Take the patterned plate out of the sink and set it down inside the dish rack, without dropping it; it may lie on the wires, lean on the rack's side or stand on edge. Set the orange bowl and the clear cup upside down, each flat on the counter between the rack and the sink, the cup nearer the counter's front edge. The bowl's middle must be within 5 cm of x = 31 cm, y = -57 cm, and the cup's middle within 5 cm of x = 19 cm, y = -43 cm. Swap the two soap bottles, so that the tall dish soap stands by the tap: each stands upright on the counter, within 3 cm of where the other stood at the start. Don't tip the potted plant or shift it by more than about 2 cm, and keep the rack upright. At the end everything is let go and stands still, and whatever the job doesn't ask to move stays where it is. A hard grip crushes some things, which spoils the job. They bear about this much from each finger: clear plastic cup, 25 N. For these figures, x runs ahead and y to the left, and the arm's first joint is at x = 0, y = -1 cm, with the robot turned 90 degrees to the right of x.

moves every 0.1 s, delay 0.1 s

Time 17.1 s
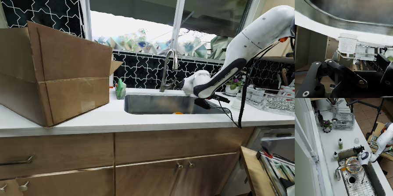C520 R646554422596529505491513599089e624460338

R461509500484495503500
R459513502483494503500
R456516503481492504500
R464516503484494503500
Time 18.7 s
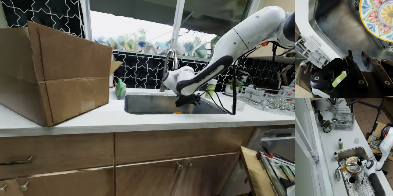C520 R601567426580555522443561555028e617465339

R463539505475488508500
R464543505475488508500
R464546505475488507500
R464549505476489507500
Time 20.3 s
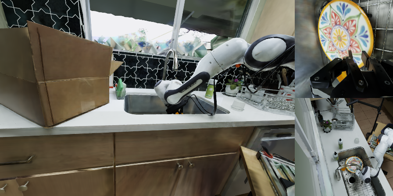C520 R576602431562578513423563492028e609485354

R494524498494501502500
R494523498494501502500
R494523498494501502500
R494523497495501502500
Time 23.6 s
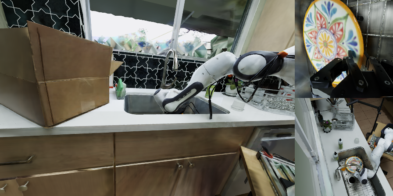C520 R577618430561579505422561487027e607496358

R503504505503499501475
R503503504503499501481
R503503504503499501481
R503503504503499501481
R503503504503499501490
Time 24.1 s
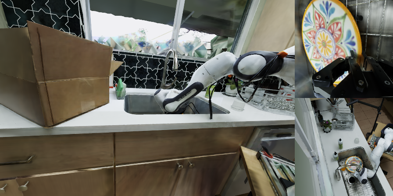C520 R577619430561579506422561488019e607496359

R503502504
R503502504
R503502503
R502493502501499498490
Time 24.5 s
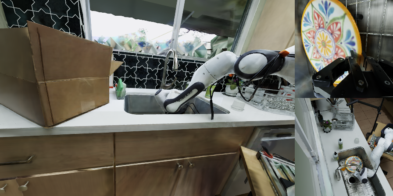C520 R578619431560579508421561489019e608495358

R500484500500500495490
R502469499501500491490
R505454499501500486490
R508442500502501482483
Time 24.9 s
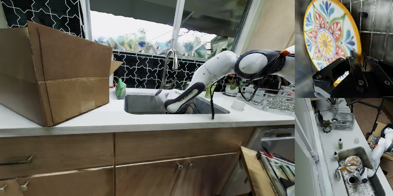C520 R580617432563577509424563489017e607495357

R511437500502501479485
R515442501502501480510
R516449502501501481512
R515464502500502487514
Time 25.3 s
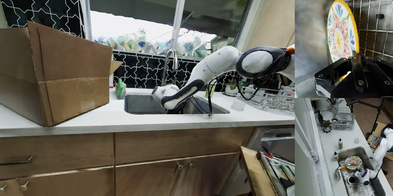C520 R582603432574566512435575491013e605493354

R513475501499502491505
R518483501498502493500
R524486502498501494500
R529488501498501494500
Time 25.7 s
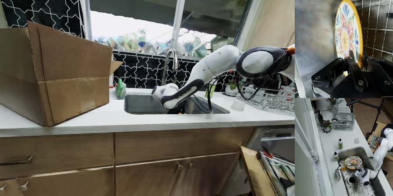C520 R585600433577562513438578492022e604493353

R530490501498501495500
R524490500498501497500
R518489499498501498500
R511488498
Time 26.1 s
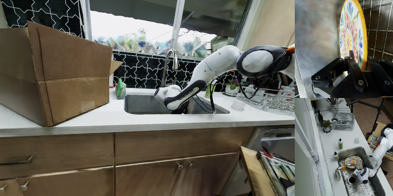C520 R592601434579560512441580492022e605491354

R507487498
R504488498499500498478
R502489499499500498478
R502489499499500498481
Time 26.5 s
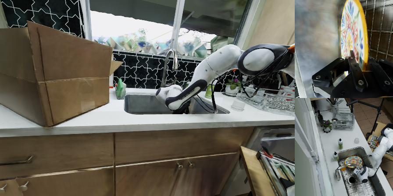C520 R594601434579560512441580492015e606490354

R504489498499500498491
R498472497499500498495
R491455497499501498495
R490459497499501498495
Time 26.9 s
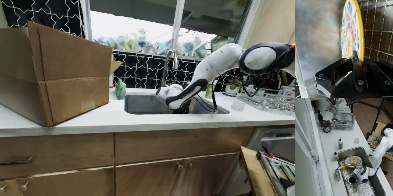C520 R594598434579560512441580492005e607489353

R490466496
R491477495
R493486494
R493490493
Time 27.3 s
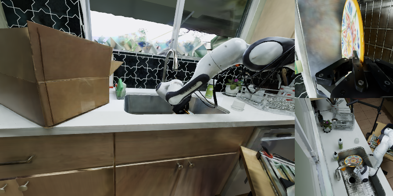C520 R594591435579560512441580492005e608486352

R493491495
R494493497
R496496500
R498499501
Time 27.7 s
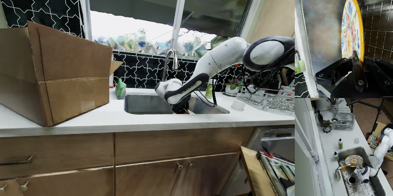C520 R592589433581558512443581491005e607486352

hold
R501502501
R501503501
R501503501
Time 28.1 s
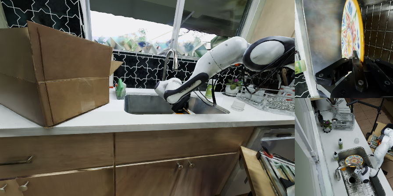C520 R592588433580558511442581491005e607486352

R501503501
R501502501
R501502501
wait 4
R496487499
R492473498500498500495
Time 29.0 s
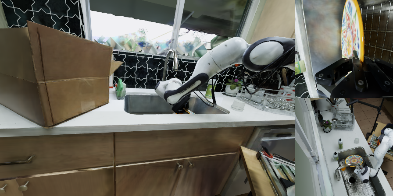C520 R592589433581558511442581492005e607486352

R488455492501496498495
R485440486501494497495
R485427480502492495495
R487419476503489494495
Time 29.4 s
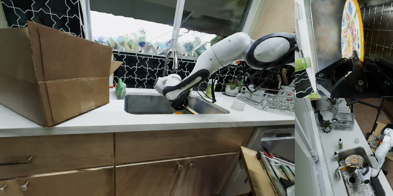C520 R588579432581558513443582490005e607482349

R499416475503488493495
R510417474503487491495
R529422476502489491495
R544428478501490491495
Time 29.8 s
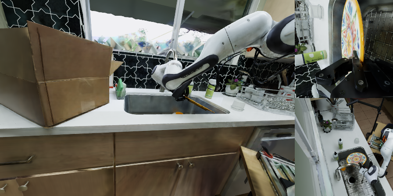C520 R584556427582553520448585487005e610472340

R560438483500493491495
R571446486500495491495
R571458489499496493495
R566468492499497494495
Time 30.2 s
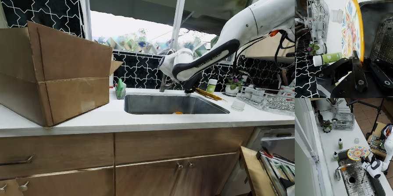C520 R598538423585547522455588484005e619460333

R559474494499497495495
R542482496500496496495
R539484498500496496495
R540484499500496497495
